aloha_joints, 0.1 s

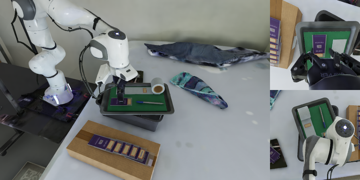R joints 2 2 -14 -119 2 121 -32, 543 -107 149, -1 2 -100, -30 95 3, 68. Camera 805 -671 714, -25 73 -64, 95 32 0
[0.035, 0.027, -0.240, -2.076, 0.038, 2.108, -0.551, 0.77]

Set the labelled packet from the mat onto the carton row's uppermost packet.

[0.031, 0.014, -0.243, -2.098, 0.011, 2.130, -0.571, 0.77]
